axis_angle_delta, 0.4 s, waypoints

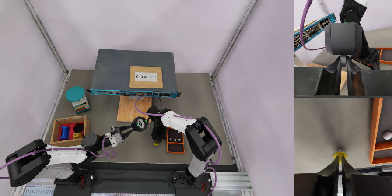R 199 -123 31, 0 0 -100, -26 -97 0, 5. L 196 2 231, 39 -89 24, -79 -46 -40, 9. Camera -140 -46 964, 57 -1 -82, 2 -100 3

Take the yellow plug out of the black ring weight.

right position: 0.0 0.0 0.0; rotation: -0.40 0.91 -0.07 0.5; gripper: 1.8
left position: 0.0 0.0 0.1; rotation: 0.02 1.00 -0.03 0.6; gripper: 0.0
